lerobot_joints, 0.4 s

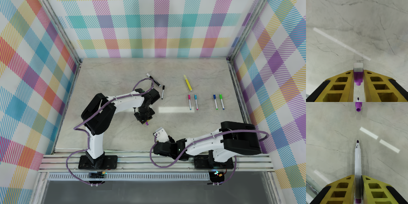R joints 86 84 28 -5 30 43, 107 -25 32, 53 38 -76, 57 -82 -1, 8. L joints -45 111 74 -55 4 -78, 230 57 35, -8 -2 -100, 55 -83 -3, 11. Camera -169 1 952, 50 1 -87, 0 -100 -1
{"right_j1.pos": 85.7, "right_j2.pos": 84.1, "right_j3.pos": 28.5, "right_j4.pos": -5.3, "right_j5.pos": 29.9, "right_j6.pos": 43.2, "right_grip.pos": 9, "left_j1.pos": -44.9, "left_j2.pos": 110.9, "left_j3.pos": 74.0, "left_j4.pos": -54.9, "left_j5.pos": 3.9, "left_j6.pos": -78.5, "left_grip.pos": 12}

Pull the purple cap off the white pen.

{"right_j1.pos": 86.7, "right_j2.pos": 88.8, "right_j3.pos": 24.2, "right_j4.pos": 4.8, "right_j5.pos": 34.0, "right_j6.pos": 43.3, "right_grip.pos": 0, "left_j1.pos": -43.0, "left_j2.pos": 113.5, "left_j3.pos": 72.7, "left_j4.pos": -51.5, "left_j5.pos": 10.0, "left_j6.pos": -76.5, "left_grip.pos": 0}
